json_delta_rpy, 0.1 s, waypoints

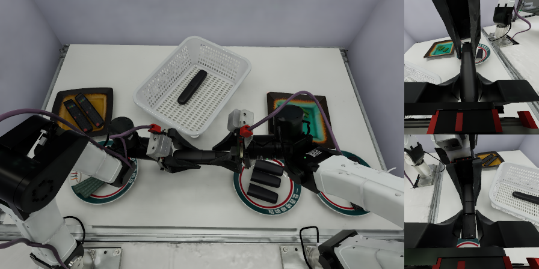R 242 -38 144, 12 95 -28, 99 -14 -3, 32. L 248 11 110, -14 -99 -1, -98 14 -14, 35. Camera 1 5 707, 47 -1 -88, -2 -100 1

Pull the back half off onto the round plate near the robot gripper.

{"right": {"position": {"x": 5.2, "y": 6.5, "z": 31.7}, "rotation": {"roll": 3.1, "pitch": -5.8, "yaw": 1.9}, "grip": 0.23}, "left": {"position": {"x": 2.5, "y": 8.3, "z": -21.8}, "rotation": {"roll": 3.7, "pitch": 7.3, "yaw": 2.7}, "grip": 0.00}}
